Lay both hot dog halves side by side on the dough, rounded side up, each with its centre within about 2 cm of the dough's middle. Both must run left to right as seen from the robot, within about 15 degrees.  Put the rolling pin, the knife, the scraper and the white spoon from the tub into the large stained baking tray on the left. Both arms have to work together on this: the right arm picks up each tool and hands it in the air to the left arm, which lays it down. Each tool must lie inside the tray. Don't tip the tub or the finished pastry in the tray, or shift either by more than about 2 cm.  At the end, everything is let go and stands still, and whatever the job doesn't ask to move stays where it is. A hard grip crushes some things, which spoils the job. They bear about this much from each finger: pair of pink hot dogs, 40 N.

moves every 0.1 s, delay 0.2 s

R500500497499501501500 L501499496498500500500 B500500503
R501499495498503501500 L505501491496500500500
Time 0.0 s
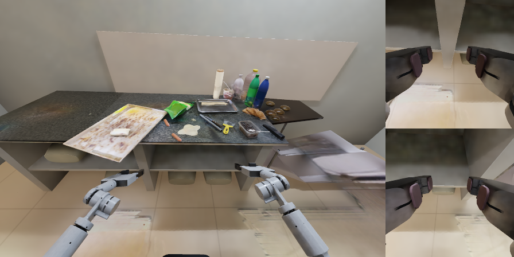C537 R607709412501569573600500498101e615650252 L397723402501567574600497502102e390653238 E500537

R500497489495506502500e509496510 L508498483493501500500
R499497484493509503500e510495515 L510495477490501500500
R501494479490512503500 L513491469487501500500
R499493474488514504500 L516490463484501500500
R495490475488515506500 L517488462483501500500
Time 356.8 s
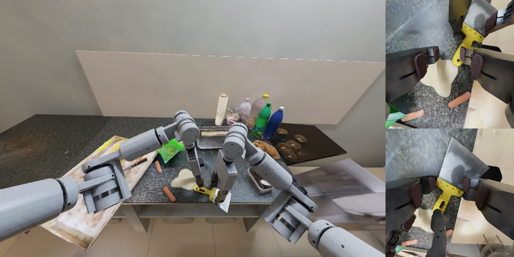C537 R539692344495600497507497400077e597625301 L517684360524597503511500401068e425601315 E500537

hold
hold
hold
hold
L500500500500500500506
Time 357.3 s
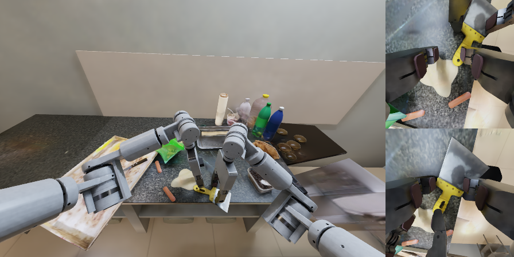C537 R539692344495600497507497400077e597625301 L517684360524597503511500401066e425601315 E500537

hold
hold
L500501500500500500505
hold
hold
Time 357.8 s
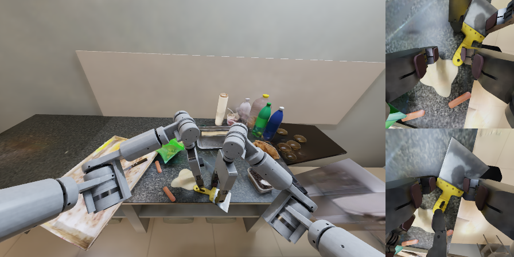C537 R539692344495600497507497400077e597625301 L517684360524597503510500401067e425601315 E500537

hold
hold
hold
hold
hold
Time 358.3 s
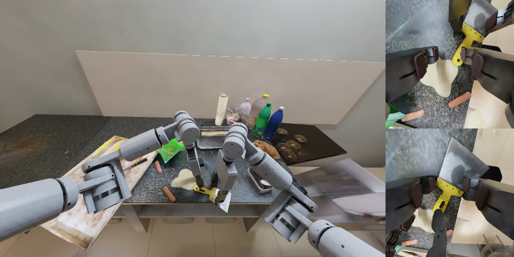C537 R539692344495600497507497400077e597625301 L517684360524597503510500401071e425601315 E500537

L500500500500500500505
hold
hold
L500500500500500500505
hold
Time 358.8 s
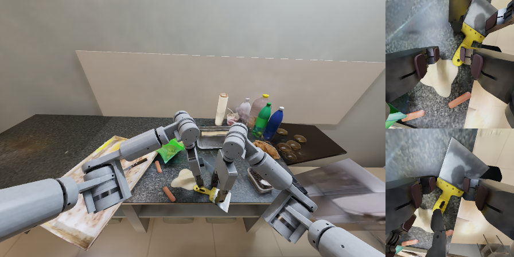C537 R539692344495600497507497400077e597625301 L517684360524597503510500401071e425601315 E500537

hold
hold
hold
L500500500500500500505
hold
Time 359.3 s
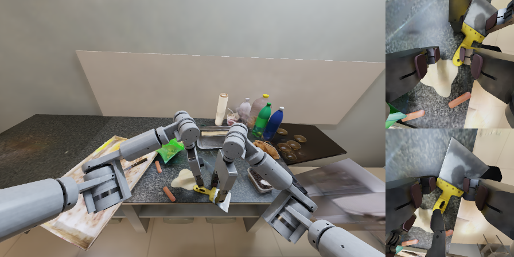C537 R539692344495600497507497400077e597625301 L517684360524597503510500401071e425601315 E500537

hold
L500501500500500500506
hold
hold
hold
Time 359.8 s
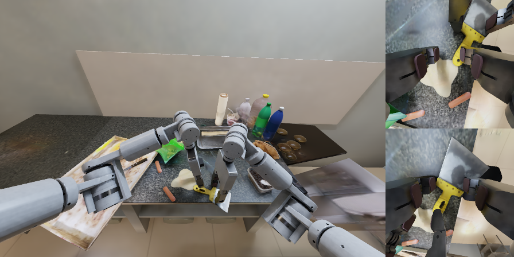C537 R539692344495600497507497400077e597625301 L517684360524597503510500401069e425601315 E500537

hold
hold
hold
hold
L500500500500500500506
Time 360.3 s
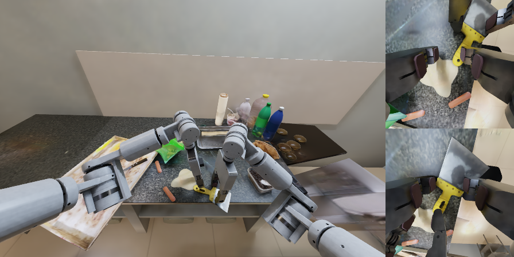C537 R539692344495600497507497400077e597625301 L517684360524597503510500401066e425601315 E500537

hold
hold
L500500500500500500505
hold
hold
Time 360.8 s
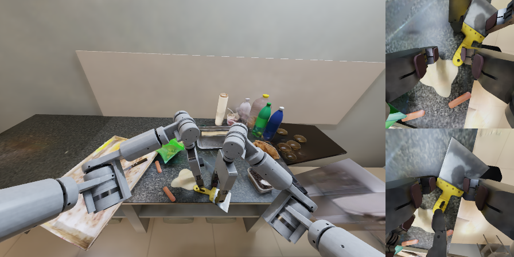C537 R539692344495600497507497400077e597625301 L517684360524597503510500401067e425601315 E500537

hold
hold
hold
hold
hold
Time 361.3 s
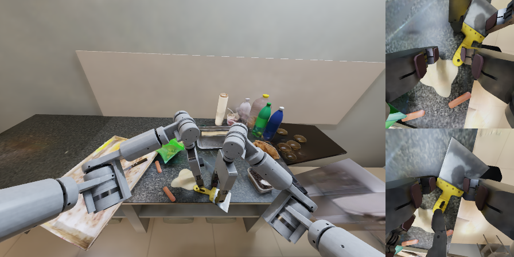C537 R539692344495600497507497400077e597625301 L517684360524597503510500401070e425601315 E500537

L500501500500500500506
hold
hold
L500500500500500500505
hold
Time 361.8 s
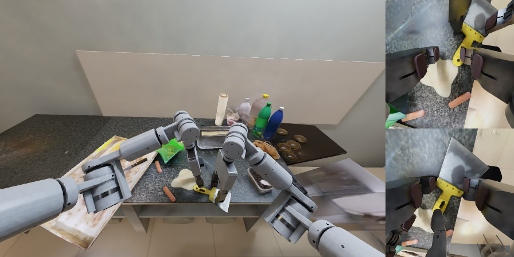C537 R539692344495600497507497400077e597625301 L517684360524597503510500401071e425601315 E500537

hold
hold
hold
hold
hold
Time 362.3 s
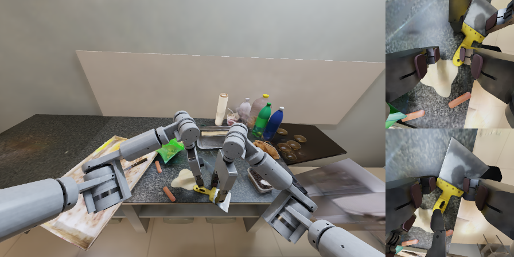C537 R539692344495600497507497400077e597625301 L517684360524597503510500401071e425601315 E500537

hold
R500497500 L500500499500500500506
R500494500
R500493500
R500493500 L500500500500500500505
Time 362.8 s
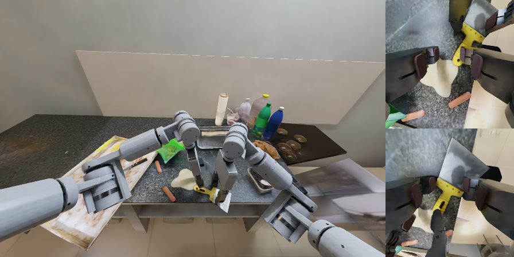C537 R540692344495600497506497400077e597625302 L517684360524597503510500401068e425601315 E500537

R500495501
R499498501
hold
hold
hold
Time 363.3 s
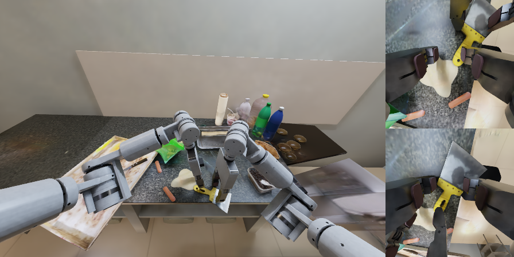C537 R540690344495600497507497400077e597624302 L517684360524597503510500401066e425601315 E500537

hold
hold
L500500500500500500506
hold
R499501500501504500524
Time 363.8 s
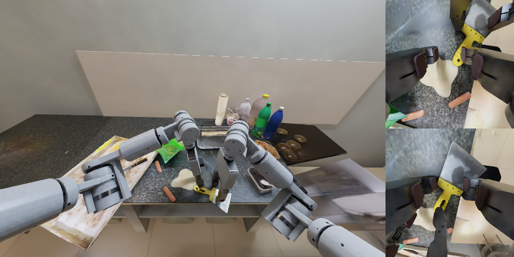C537 R540690344495600497506497400077e596625302 L517684360524597503510500401068e425601315 E500537

R498501499501507500524 L500501500500500500505
R495501498501516501509
R493501498502524501500
R492501497503525500500
R491501497503525500500
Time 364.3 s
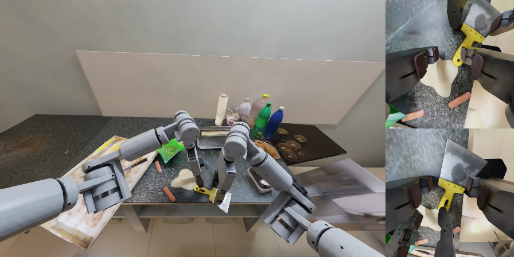C537 R538689344494600501482500402100e595627300 L517684360524597503510500401071e425601315 E500537

R492501497501517501500e497504496 L500500500500500500505
R495501497500510501500e503500501
R500500501501505500500
R500500500 L500500500500500500506
hold
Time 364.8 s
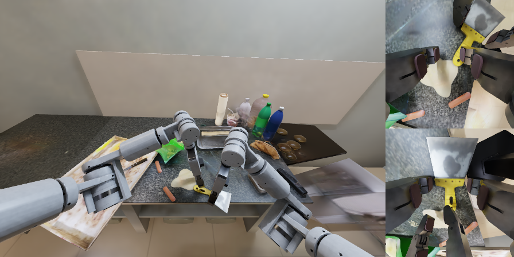C537 R535690343494600505455501411100e592630297 L517684360524597503510500401071e425601315 E500537

hold
hold
hold
hold
hold
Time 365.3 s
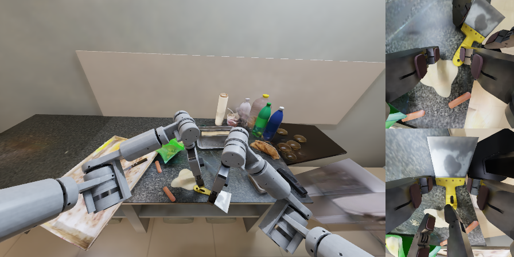C537 R535689343494600505455502411100e592630297 L517684360524597503510500401071e425601315 E500537

hold
L500501500500500500505
hold
hold
L500500500500500500506
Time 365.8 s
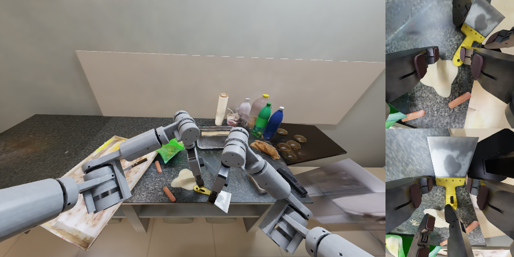C537 R535689343494600505455502411100e592630297 L517684360524597503510500401066e425601315 E500537

hold
hold
hold
hold
L500500500500500500505
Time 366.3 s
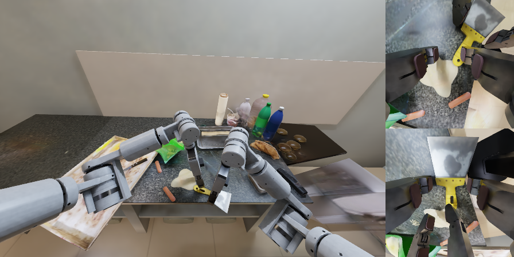C537 R535689343494600505455502411100e592630297 L517684360524597503510500401066e425601315 E500537

hold
hold
L500501500500500500505
hold
hold
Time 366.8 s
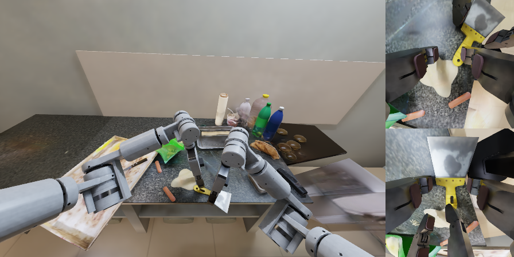C537 R535689343494600505455502411100e592630297 L517684360524597503510500401067e425601315 E500537

hold
hold
hold
hold
hold
